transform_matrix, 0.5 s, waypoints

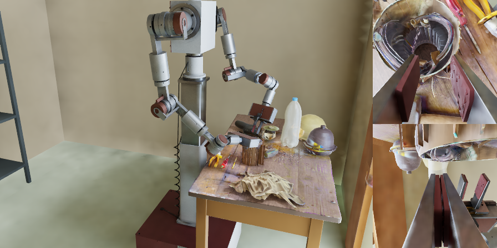R 378 -55 173, 43 87 -26, -90 44 0, 0. L 365 52 179, -23 -48 -85, -89 45 -1, 27. Base. Camera 595 -1788 884, -32 88 -34, 94 34 0
right matrix: -0.114 -0.898 0.426 0.378 -0.229 0.441 0.868 -0.055 -0.967 0.001 -0.256 0.173; gripper: 0.000
left matrix: -0.386 -0.892 -0.234 0.365 -0.754 0.451 -0.477 0.052 0.532 -0.008 -0.847 0.179; gripper: 0.027
base: 0.000 0.000 0.000

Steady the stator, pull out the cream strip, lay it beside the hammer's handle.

right matrix: -0.114 -0.898 0.426 0.378 -0.231 0.441 0.867 -0.056 -0.966 0.001 -0.257 0.173
left matrix: -0.619 -0.728 -0.295 0.357 -0.655 0.686 -0.318 -0.008 0.434 -0.003 -0.901 0.168; gripper: 0.026
